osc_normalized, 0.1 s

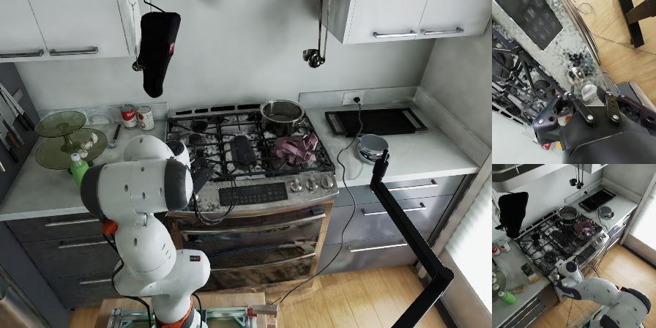R 465 15 77, 37 5 -93, -77 58 -27, 57. Camera -508 -210 1044, 76 -2 -65, -2 -100 0

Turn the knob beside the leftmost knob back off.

[0.006, -0.020, -0.004, -0.047, -0.003, 0.109, -0.29]
